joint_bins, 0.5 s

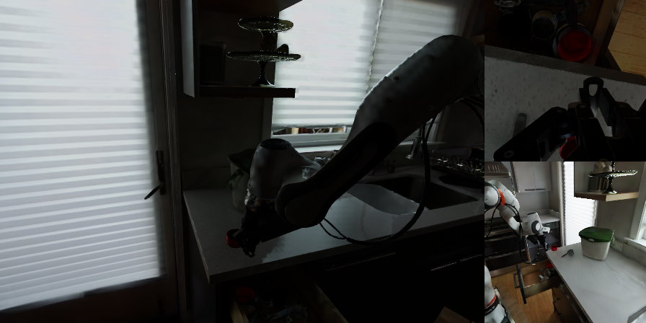R joints 6 6 17 -134 -17 152 41, 525 208 79, 24 -2 -97, 8 100 0, 18. Camera 45 605 541, 76 -57 -30, -59 -80 3

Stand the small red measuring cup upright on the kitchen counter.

134 149 115 145 103 140 146 0
